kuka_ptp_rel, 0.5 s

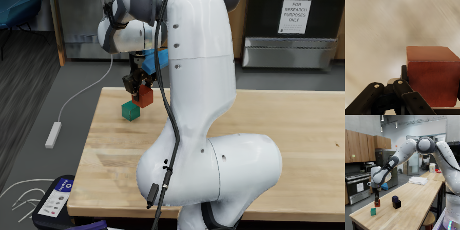R joints 22 25 2 -111 -1 139 -32, 581 249 95, 2 2 -100, -82 57 0, 51. Camera -549 -15 844, 80 12 -58, 15 -99 0

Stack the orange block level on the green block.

PTP_REL {A1 1.31, A2 2.29, A3 0.33, A4 3.49, A5 -0.07, A6 -1.46, A7 1.63}
GRIP(11.1)
